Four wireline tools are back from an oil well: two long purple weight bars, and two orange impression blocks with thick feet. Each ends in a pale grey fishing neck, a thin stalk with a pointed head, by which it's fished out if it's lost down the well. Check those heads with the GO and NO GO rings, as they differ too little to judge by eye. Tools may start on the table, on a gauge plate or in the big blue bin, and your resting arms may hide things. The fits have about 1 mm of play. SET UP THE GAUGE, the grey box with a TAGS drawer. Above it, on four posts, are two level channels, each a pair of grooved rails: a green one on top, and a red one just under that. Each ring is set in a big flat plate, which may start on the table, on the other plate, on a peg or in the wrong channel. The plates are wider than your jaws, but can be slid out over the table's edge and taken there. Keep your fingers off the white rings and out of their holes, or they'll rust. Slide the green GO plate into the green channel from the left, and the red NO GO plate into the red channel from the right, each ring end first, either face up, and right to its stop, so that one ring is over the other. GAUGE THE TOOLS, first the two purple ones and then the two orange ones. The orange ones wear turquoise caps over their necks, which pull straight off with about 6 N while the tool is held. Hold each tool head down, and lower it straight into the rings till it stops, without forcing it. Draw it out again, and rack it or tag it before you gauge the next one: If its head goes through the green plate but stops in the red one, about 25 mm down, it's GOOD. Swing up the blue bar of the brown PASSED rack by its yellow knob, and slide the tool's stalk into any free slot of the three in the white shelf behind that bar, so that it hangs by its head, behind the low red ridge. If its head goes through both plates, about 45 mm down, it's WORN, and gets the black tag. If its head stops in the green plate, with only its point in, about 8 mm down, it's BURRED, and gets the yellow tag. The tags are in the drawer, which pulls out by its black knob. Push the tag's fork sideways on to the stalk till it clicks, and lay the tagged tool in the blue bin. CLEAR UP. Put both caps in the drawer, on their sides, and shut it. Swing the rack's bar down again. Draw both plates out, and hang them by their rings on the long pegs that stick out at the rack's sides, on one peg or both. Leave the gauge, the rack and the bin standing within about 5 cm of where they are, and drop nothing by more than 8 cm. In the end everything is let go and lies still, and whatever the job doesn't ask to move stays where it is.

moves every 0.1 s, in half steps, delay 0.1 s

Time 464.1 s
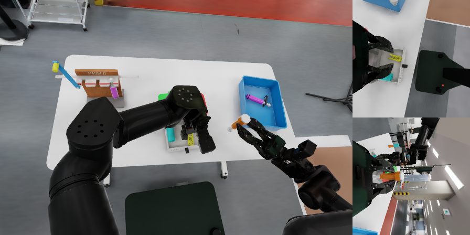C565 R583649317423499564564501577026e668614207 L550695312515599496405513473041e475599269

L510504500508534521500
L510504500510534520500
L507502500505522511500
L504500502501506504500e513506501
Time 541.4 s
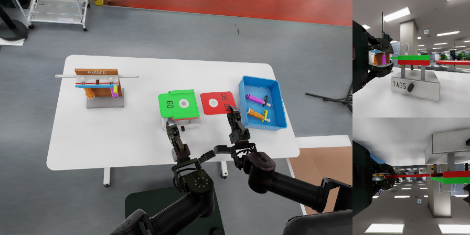C565 R594683350484500599500400500008e651630240 L519679326464500593500600499033e498645217

L490498527
L491496521
L492496520
L492496520
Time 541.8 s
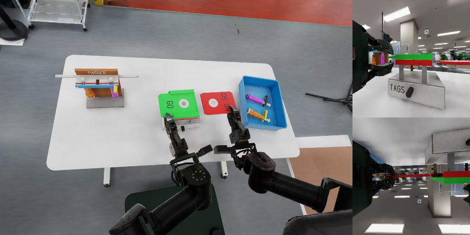C565 R594683350484500599500400500008e651630240 L517680331463500593500600500030e498644220

L493496517
L494496516
L494496516
L494496516
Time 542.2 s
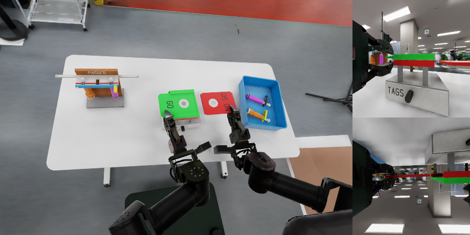C565 R594683350484500599500400500008e651630240 L516680334463500593500600500030e497644222

L497496510
L499496506
hold
hold
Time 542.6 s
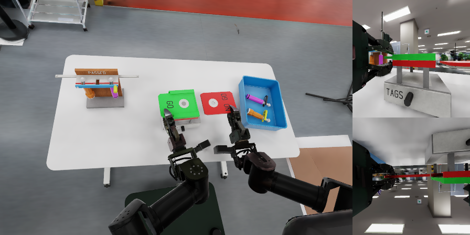C565 R594683350484500599500400500008e651630240 L516679335463500593500600500030e497643223

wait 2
L501498502500498500470
L500500500500498500470
L500500500500500500480
L497502500500500500492
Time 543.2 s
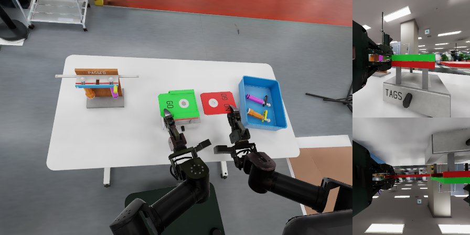C565 R594683350484500599500400500008e651630240 L516679336463500593500600500008e497643223

L497500500500500500492
L497500500500500500492
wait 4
L471500494
L441500490
L447500491
L446500490
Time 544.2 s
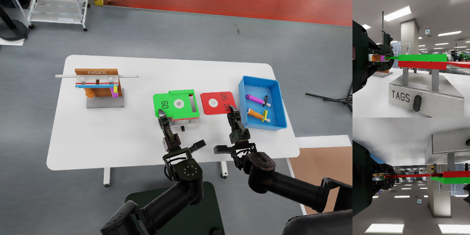C565 R594683350484500599500400500008e651630240 L509679335463500593500600500008e492643221

L439502487
L446500490
L447500488
L439502487
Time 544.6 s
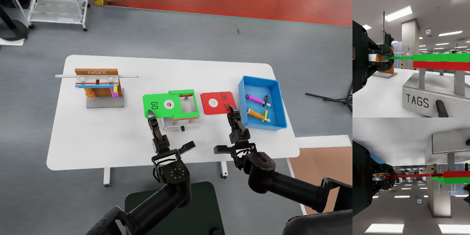C565 R594683350484500599500400500008e651630240 L499679333463500593500600500008e483643218

L433500489
L441500490
L449500490
L451498490
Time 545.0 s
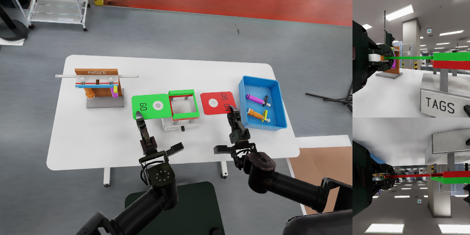C565 R594683350484500599500400500008e651630240 L487680331463500593500600500008e475641214

L470504514502500486492
L490512537504500475492
L506508553508500467492
L516510557508500463492
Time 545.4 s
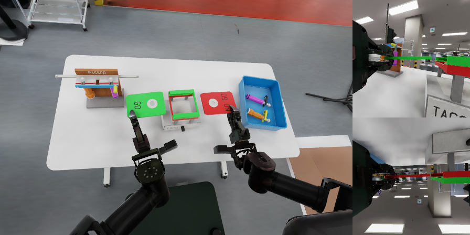C565 R594683350484500599500400500008e651630240 L482683334463505593513599500008e472640213

L518506556509500461492
L517506552509500461492
L514506547508500463492
L514504544508500463492
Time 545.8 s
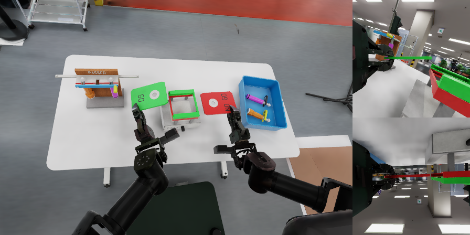C565 R594683350484500599500400500008e651630240 L486687344466511594541591504008e475641217

L513502540508500463492
L512502538508500463492
L510502535507500461492
L510502532507500461492
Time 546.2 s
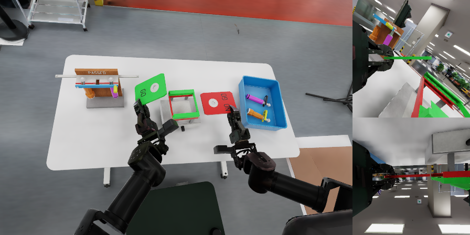C565 R594683350484500599500400500008e651630240 L489689352470516594565576507008e478641219

L509500530509500461492
L509502526508500463492
L506502523508500463492
L507498524507500461492
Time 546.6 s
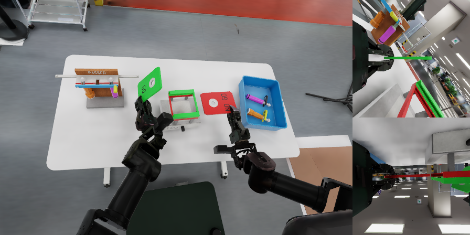C565 R594683350484500599500400500008e651630240 L490691357476519595584554510008e480641221

L508500521507500461492
L507498520507498465492
L504498512505498479492
L504496512504500475492e495496511
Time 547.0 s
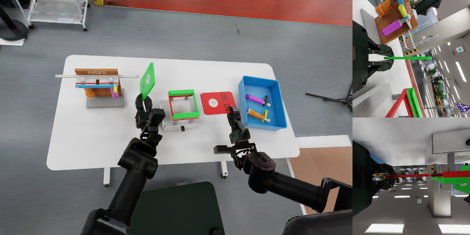C565 R594683350484500599500400500008e651630240 L491692360481521596594531512008e482642222

L506498515506502464492e495496513
L506496518509502464492
L505498514509500464492
L505496511505500479492
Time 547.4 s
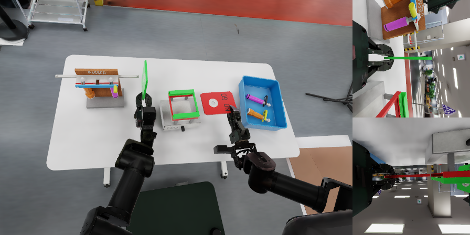C565 R594683350484500599500400500008e651630240 L492693362487522597599506512008e483641223

L502496506
L503494505
L503494505
L505494504
L502494503
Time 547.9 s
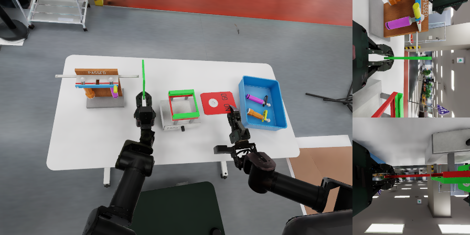C565 R594683350484500599500400500008e651630240 L493693363488521597599500512008e484641224

hold
hold
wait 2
L490500500
L478500501
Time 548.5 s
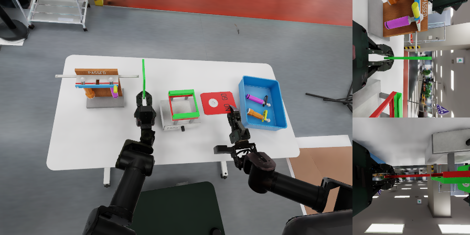C565 R594683350484500599500400500008e651630240 L493692363489521597599500512008e484641224

L467498499
L463498497501502502492
L462500495e470492499
L461504493e470492499
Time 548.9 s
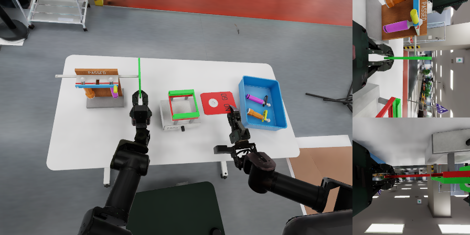C565 R594683350484500599500400500008e651630240 L488691363490521597599499511008e481641224

L457504494
L457502494
L465502496
L471502494
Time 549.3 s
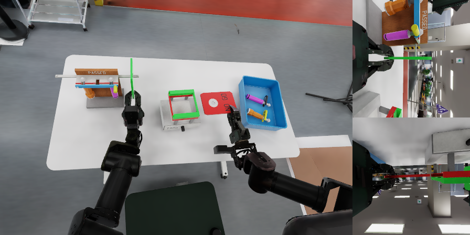C565 R594682350484500599500400500008e651630240 L480692362490521597599500510008e477640223

L474504494
L471504494
L477504495
L482504496
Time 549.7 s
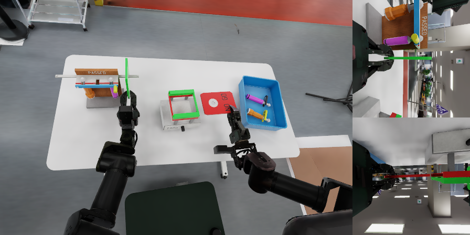C565 R594682350484500599500400500008e651630240 L476692362490520597599500510008e475639223

L484508494
L482510496
L482510496
L486504498
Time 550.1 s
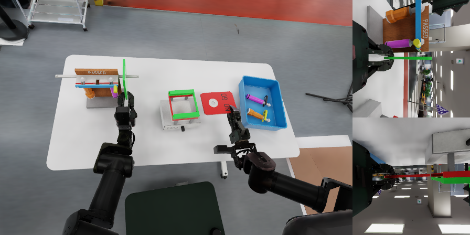C565 R594682350484500599500400500008e651630240 L473693361490521597599500510008e474639223

L492500499
L494500499
hold
hold
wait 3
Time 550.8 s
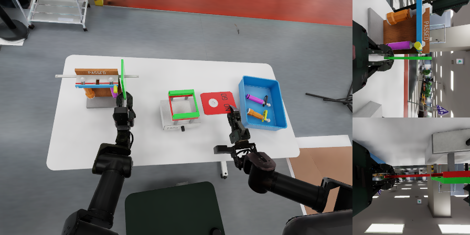C565 R594682350484500599500400500008e651629240 L472693361490521597599500511008e474639223

hold
R485476489494494502492 L500500500500500500514
R469454478489488505492 L500500500500500500512
R460438472489484508492 L500500500500500500510
R474462481491490504492
R472468478491490504492
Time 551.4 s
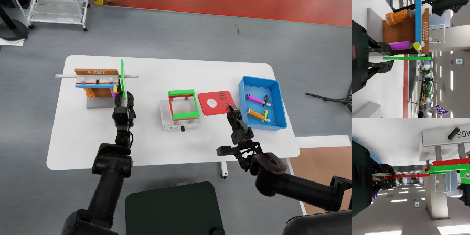C565 R589674346477507597503400507008e658624240 L472693361489520597599500511019e474639223

R460466467487486507492
R449454463486482508492
R468472476491488504492
R468472476489488505492 L504498475
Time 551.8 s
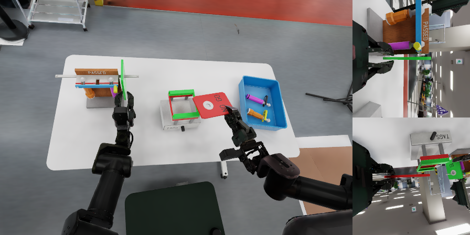C565 R581668340467514593505401516008e664618240 L472693361489520597599500511019e474639222

R457472467483484507492 L507492451
R451462466487482509492 L507496444
R454468469484482509492 L517490441500504500500
R454470469481480508492 L526480440500508500500
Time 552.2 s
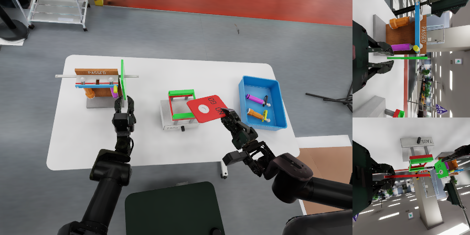C565 R573663334457522587507404528008e668613241 L473690353490520598599500510019e470639214

R461468476487484509492 L525484445500508500500
R469474480489486508492e513482498 L531478451504512502500
R469480478487484507492 L543470454504516502500
R469480478485484506492 L550468452504518502500
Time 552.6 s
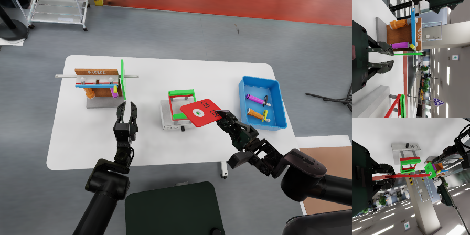C565 R565658328445529578509409540008e671608242 L479685344497517598600501503019e464637204

R481486487491490504492 L534480466504514502500
R480482490492488506492 L536480464504514502500
R474486481486484508492 L545470460504518502500
R474480484486484508492 L552466456507522503500
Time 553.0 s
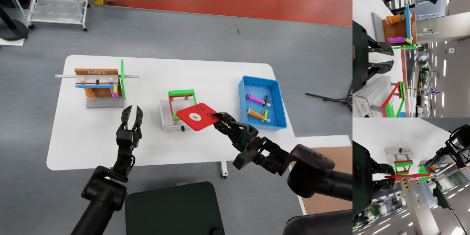C565 R560657324436534569508414550008e673604243 L487678337507514599600502492019e459634198

R472480485484482509492 L548466454507524503500
R471480484483478510492 L550468452507526503500
R483484493487484507492 L538474463505520504500
R484486494485484506492 L538476463505522504500
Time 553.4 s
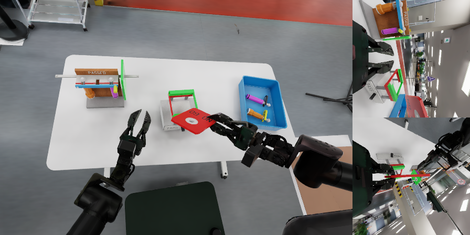C565 R554653319425538555506421562008e675600245 L496671329524509597597505476019e453629194

R476486483478478511492 L544468459510530503500
R477482489478476511492 L541470458511532505500
R483486493478476511492 L538474463509532506500
R482484496479476512492 L533478467508530504500
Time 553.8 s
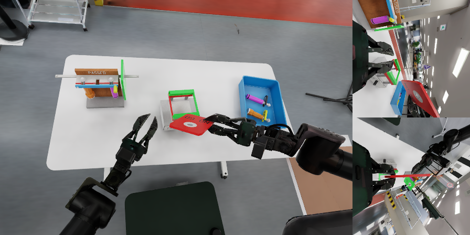C565 R550652315415540535499433574008e674599248 L505664321544503590589510456019e449625192

R482486496478476511492 L529476472510530503500
R483486497477476512492 L527478476511530505500
R483486497478476513492 L522480479511530505500
R484488499478476513492 L520482483511530505500
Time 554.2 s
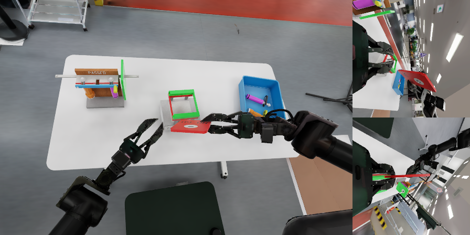C565 R546649312408537511489447584008e670603252 L512659314563498577576515437019e446623195

R486490498477476512492 L517484486511530505500e506510523
R487490499477478512492 L515484490512530503500e510512527
R487490499477478512492 L513482493513528501500
R491494501487488507492 L514484495512530503500
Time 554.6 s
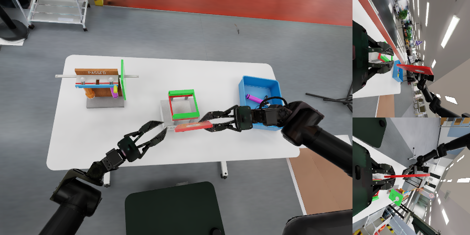C565 R544648310405529488477461589008e663610257 L516656309580495560559523423019e447624199

R493496505 L512486496510526503500
Re495508496 L507488503507516503500
Re495510496 L509492499508518501500
R497496500 L511490495508524501500
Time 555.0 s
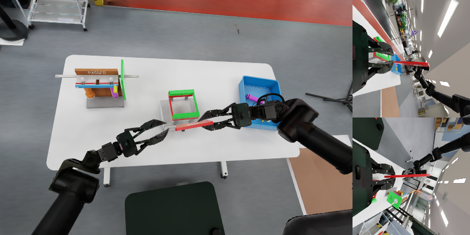C565 R543647310405527484475464590008e660612259 L518654308589494544544529415019e448626207

R499496498 L508492501507516503500
L508490501508518501500
L511492495510526503500
L508492504508516501500
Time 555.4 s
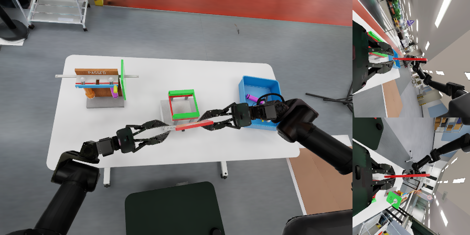C565 R543647310405527484475464590008e660613258 L520653305596494529529534411019e451627213

L504492509
L504500502
hold
hold
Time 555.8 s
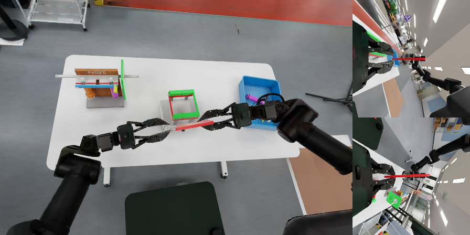C565 R543647310405527484475464590008e660613258 L520652306597494525525536410019e453628217

L525500504499500498512
L540500508499500498512
L543498506500502500509
L531498505
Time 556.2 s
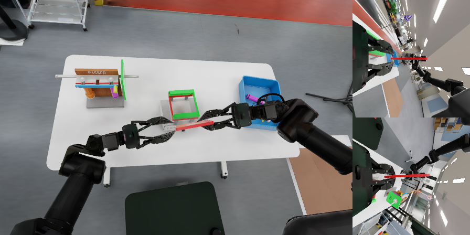C565 R543647310405527484475464590008e660613258 L525653307597494525525536410029e454629218

L525496504
L523498505
L521498505
L518496504
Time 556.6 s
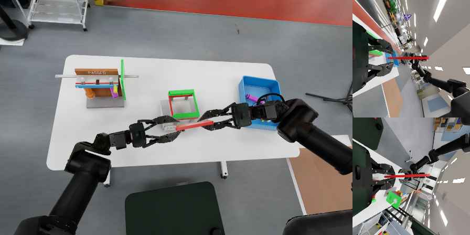C565 R543647310405527484475464590008e660613258 L530652308597494524525536410031e455630218

L515496504
L515498504
L516498506
L512498503
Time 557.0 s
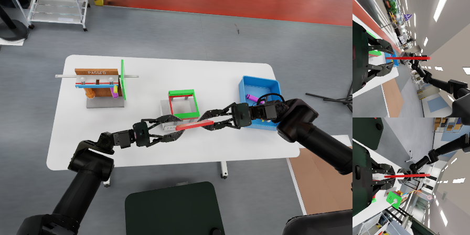C565 R543647310405527484475464590008e660613258 L533652309597494524525536410031e456630219

L506498501
hold
hold
hold
L502502499499500498469
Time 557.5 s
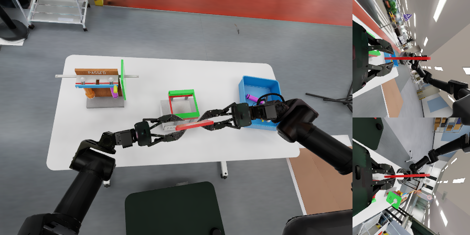C565 R543647310405527484475464590008e660613258 L534652309597494524525536410031e456630219

L502500499499500498469
L500502500500500500478
L500500500500500500492
L500500500500500500492
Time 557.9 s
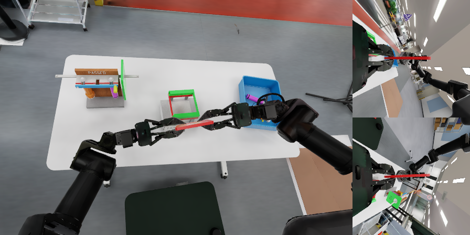C565 R543647310405527484475464590008e660613258 L534652309597493524525536410008e456630219

L500500500500500500492
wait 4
R499502498500498500524
R499502498500498500524
R500500503500500500520
R502502503500502500509
R502502503
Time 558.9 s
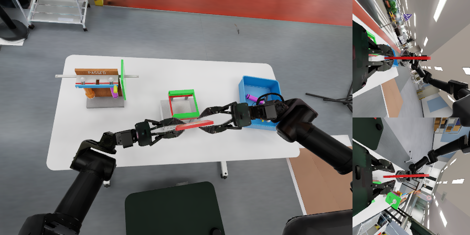C565 R543646310405526483474464589029e659613258 L534652309597493524525536410008e456630219

hold
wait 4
R511498502
R524494503
R529494506
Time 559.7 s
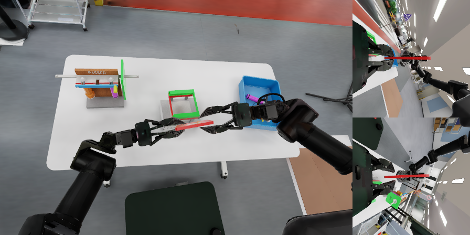C565 R544646310405526483474464590031e660612258 L534652309597493524525536410008e456630219

R527494507
R519494506 L480514520497492500492
R515496504 L462526540494486499492
R512496503 L453530551494482499492
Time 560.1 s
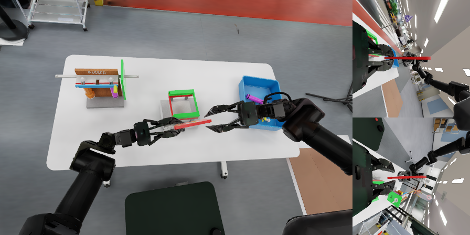C565 R549645311405526484475464590031e662611257 L532654311596494527528534410008e457631220

R510498503 L468516538497488500492
R508496504 L470514536497488500492
R510496503 L461520545496484498492
R512496503 L451526552494480499492
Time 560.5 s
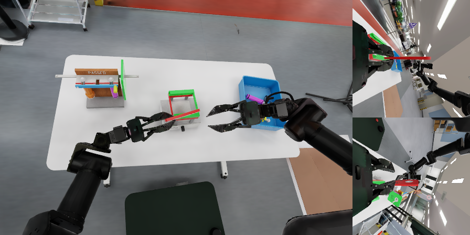C565 R551645311405526484475464590031e663610257 L524659319593495537537530412008e459632222

R508496501 L468516535497486500492
R507496503 L470514536496486498492
R508496501 L462522547493480497492
R508496501 L457524550493478500492
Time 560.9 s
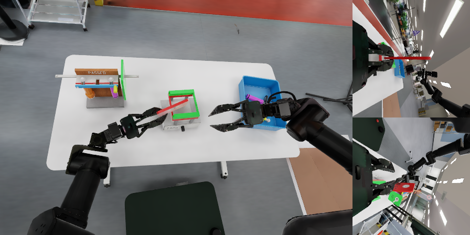C565 R553644312405526484475464590031e664609257 L517664327588495548547526416008e462632224

R511496505 L460528548493478500492
R511496505 L461530552492474499492
R510496503 L473522539493482497492
R504498502 L474522536492480499492
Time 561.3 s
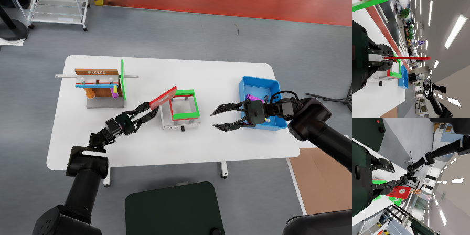C565 R554644312405526484475464590031e664608257 L509671336578499562561521424008e464633226

L468526548489472498492
L470530541489470498492
L475530537489470498492
L482526533489472498492
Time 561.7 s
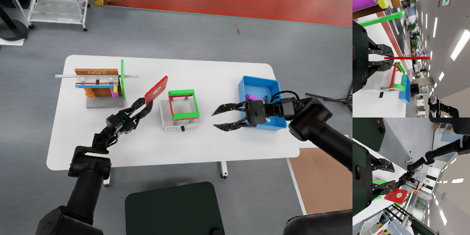C565 R555644312405526484475464590031e664608256 L502677346564503577576514436008e465634225

L484522529489472498492
L486520525489470498492
L487520524489470498492
L492518520489472498492
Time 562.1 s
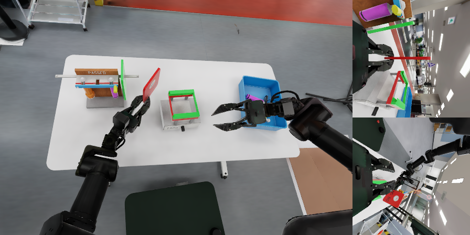C565 R555644312405526484475464590031e664608256 L498683353544510589589508455008e466635221

L494514519489472498492
L497510517489472498492e522514482
L497508517488472497492e527516486
L497506517489470495492
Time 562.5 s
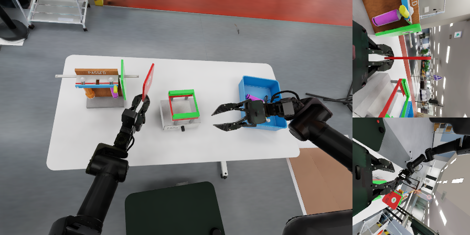C565 R555644312405526484475464590031e664608256 L495687357524519595597504475008e468637218

L499504513490474497492
L504500509496484498492
L500500510496482498492
L495506511492476499492
